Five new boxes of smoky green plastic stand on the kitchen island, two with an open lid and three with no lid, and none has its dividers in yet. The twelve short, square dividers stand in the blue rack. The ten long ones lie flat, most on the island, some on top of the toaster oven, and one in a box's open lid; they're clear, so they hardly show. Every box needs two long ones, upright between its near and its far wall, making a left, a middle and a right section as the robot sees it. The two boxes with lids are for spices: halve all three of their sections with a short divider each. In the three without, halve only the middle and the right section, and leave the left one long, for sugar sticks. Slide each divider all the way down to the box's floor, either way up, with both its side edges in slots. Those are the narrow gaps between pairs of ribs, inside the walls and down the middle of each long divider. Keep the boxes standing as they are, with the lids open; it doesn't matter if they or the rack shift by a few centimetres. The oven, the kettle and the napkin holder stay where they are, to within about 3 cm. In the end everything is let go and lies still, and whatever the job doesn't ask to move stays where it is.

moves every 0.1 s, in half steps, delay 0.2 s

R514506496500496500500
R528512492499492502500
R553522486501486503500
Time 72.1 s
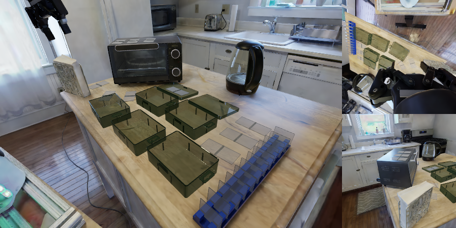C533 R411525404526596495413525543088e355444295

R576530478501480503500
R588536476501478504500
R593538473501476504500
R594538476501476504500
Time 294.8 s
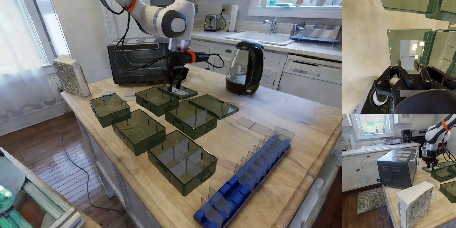C533 R500589441485599496426486434049e431474367

R443402482500512500490
R412434472500518500490
R388464464499524502490
R380486461502528501490
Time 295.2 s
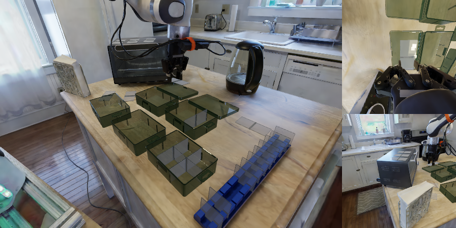C533 R498575440488599497424489436049e426467364

R403496469502524501490
R405500467503524499490
R404498467503526499490
R395498466503528497490
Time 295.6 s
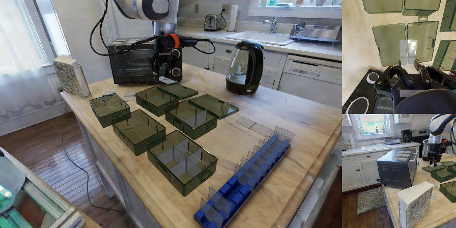C533 R485575437488599498419489443049e418457360

R411494471503524499490
R408492472503524497490
R404492471503526497490
R397494469503528497490
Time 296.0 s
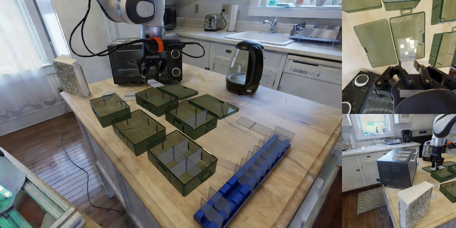C533 R473576433490599499413491451049e411451356

R414494474503524499490
R410492473503524497490
R407492474503526497490
R398494471503528497490
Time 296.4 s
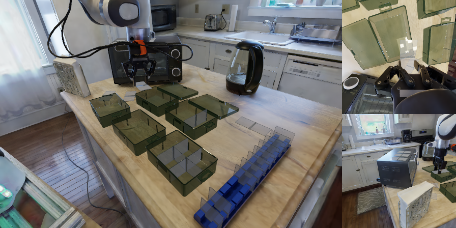C533 R461577429492600500409493459049e404446352

R415494477503522497490
R413492476503522497490
R409492475501524496490
R402494473501528496490
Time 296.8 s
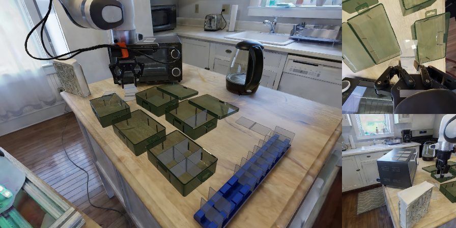C533 R450578426494600501405495468050e397442348

R419494478501524496490
R418494476501524496490
R414496474501524496490
R408498472502526494490
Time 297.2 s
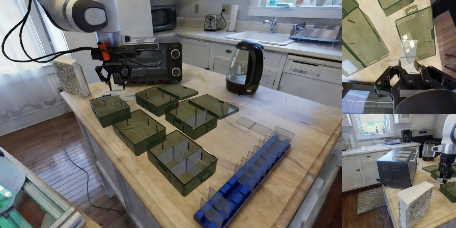C533 R438578423496600501403496477050e391440344

R421498477501522496490
R430500477501520496490
R441502481503520497490
R448504485503518497490
